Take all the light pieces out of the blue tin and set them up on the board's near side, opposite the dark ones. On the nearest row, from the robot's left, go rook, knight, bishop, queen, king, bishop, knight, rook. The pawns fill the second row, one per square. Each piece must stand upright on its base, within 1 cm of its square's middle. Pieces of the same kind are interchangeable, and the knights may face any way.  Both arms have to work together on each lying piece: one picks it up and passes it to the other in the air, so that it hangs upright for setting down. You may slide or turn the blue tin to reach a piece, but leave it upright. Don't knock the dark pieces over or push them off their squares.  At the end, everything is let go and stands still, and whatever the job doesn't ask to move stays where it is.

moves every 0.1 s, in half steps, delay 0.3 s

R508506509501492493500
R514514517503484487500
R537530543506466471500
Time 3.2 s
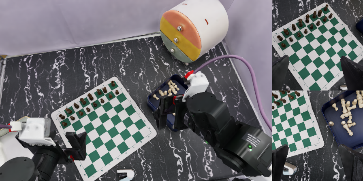C567 R525636291462564567593528525092 L450632274510543589599485496093

R556542567511450458500
R572552585511448452500
R577550592511450452500
R557530575508464468500
R536506563510476482500
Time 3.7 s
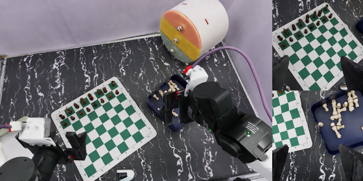C567 R533642297465570562593516534092 L450632274510544589599485496093

R510480544512484495500
R496466533516488500500
R493466525514492501500
R491468524513494503500
R492468522512496505500
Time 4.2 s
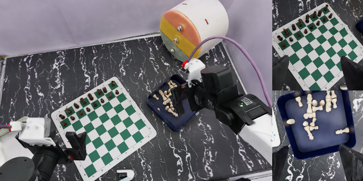C567 R544652307470578555588501547092 L450632274510544589599485496093

R491468524512496505500
R492472522510496503500
R496482515509498502500
R498494506
hold
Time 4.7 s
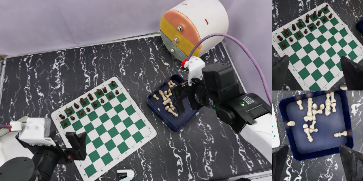C567 R543650308468576557587500549092 L450632274510544589599485496093

R501504498
R503506497
R503504497
R503504497
R503506497
R503506497
R503506497
R503504497
R503504497
R494514495497488497460
R484524494497478495460
R462548492496448492460
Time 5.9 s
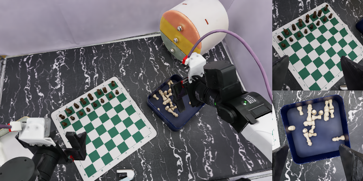C567 R543648310467573559587499550092 L450632274510544589599485496093

R444570490496424489468
R432590491496412492473
R430598491499410494486
R443594497500434500500
R458588501503456503500
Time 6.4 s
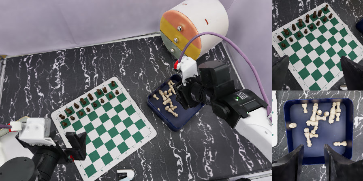C567 R539654310458576549575497567030 L450632274510544589599485496093

R471568494500474503500
R481552485497484503500
R483526486497488503500
R485512487497490503500
R485506490497492503500
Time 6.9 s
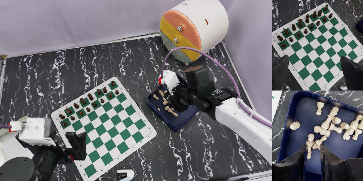C567 R534673310449579533552498586023 L450632274510544589599485496093

R486506489497494503500
R486506489497494503500
R487506487496494502500
R489508485496494502500
R492506488496496502500
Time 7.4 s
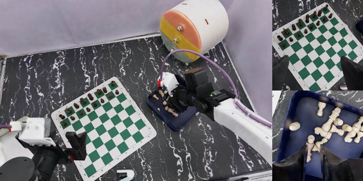C567 R534674310447579532550498587023 L450632274510544589599485496093

R496504492
R498502496
hold
hold
hold
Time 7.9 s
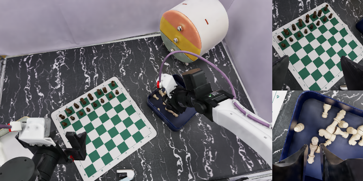C567 R532675309446578530548500588023 L450632274510544589599485496093

hold
R502506501
R502510504501500498500
R503518503
R504522501500500500500
R503514503
R502504507
R500496510
R500494510
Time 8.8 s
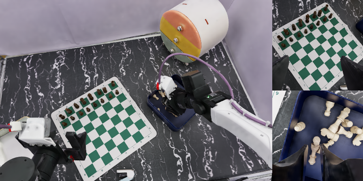C567 R532678308446579528548501588023 L450632274510544589599485496093

R500494510
R501496508
R501496508
R502496507
R501500506
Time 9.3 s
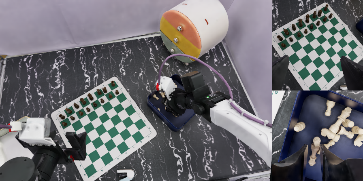C567 R532679308446579528548501588023 L450632274510544589599485496093

R499504507503500500500
R499514507
R499524507503502500500
R502528501
R504526495498502499500
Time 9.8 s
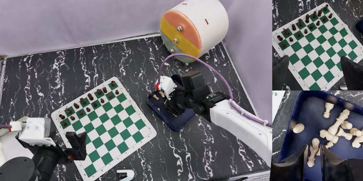C567 R532678309445579529547500588023 L450632274510544589599485496093

R504514498
R503506503
R503504503498502499477
R503504500498502499477
R504504498498502499486
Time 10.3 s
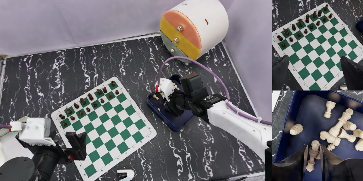C567 R532682308445579529547500588023 L450632274510544589599485496093

R504504498498502499490
R504504498498502499490
R503504500498502499490
R503496497 L494518482489502504500
R503490497495502496490 L486538463477502509500
R505466494493502496490 L473576416449506518500
R507442488489502494490 L464602377430512525500
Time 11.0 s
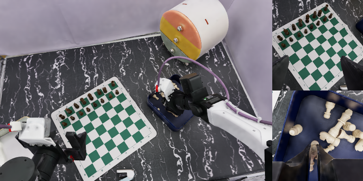C567 R532682309445578529547500588010 L450632274510544589599485496093

R508404491489502494490 L460600369426514527500
R504370493495502496490 L458588378430514525500
R486358499504504501490 L466558412449510518500
R468364497512508505490 L476536444467506512500
R440412479510514503490 L486516470482504506500
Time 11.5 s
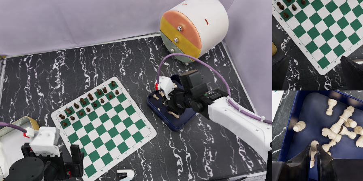C567 R532676308448582524547504588010 L445649257507573568600496494093

R415452461507518504490 L491506485492504504500
R394484447506518505490 L494502492495502503500
R387498446509520508490 L495500496
R396514451509516508490 L495498496
R402520459511510509490 L495498496
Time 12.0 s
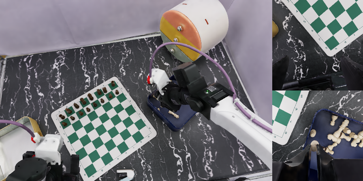C567 R519663303447580528548501588010 L442653251505581558600500492093

R428536480511508509490 L497496497
R454556493508506506490 L497494500
R484558500503508500490 L499494502
R499544504501508498490 L500492503
R498514506504506501490 L502492504
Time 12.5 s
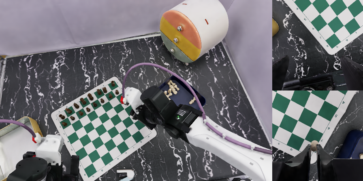C567 R503670292445578528547501588010 L442654250504583556600501492093

R494498508506504502490 L500494503
R494492508506504502490
R494490508506504502490
R495490506506504502490
R495492506506504502490
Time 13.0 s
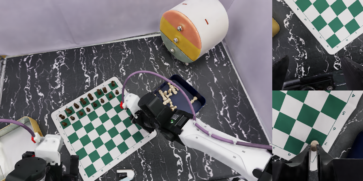C567 R503678291447580527548502588010 L442653251504582557600501492093

R496492505
R497494503
R499494502
R499494502
R500496500
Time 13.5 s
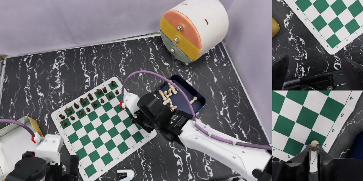C567 R502678291447579530549501587010 L442653251504582557600501492093

R500496500
R500496500
R500494500
R500494500
R500494500
R500494500
R502490501502500510490
R500488503503500518490
R502488504504500517490
R495488506501500514490
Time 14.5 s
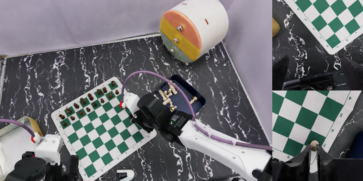C567 R503678292447579531550500587010 L442653251504582557600501492093

R491494514501500511490
R491504514501500508490
R495516509
R502528504496502502490
R503528503
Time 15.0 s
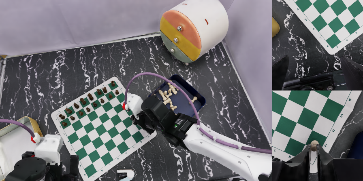C567 R502676291442575532549501587010 L442653251504582557600501492093

R503524503
R502522504
R503522503
R503524503
R503524503494500498490
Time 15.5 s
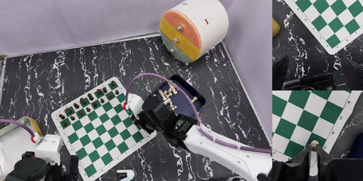C567 R502677291441573534550500587010 L442653251504582557600501492093

R503524503
R502518504497500500490
R500512503
R500510500
R500510500
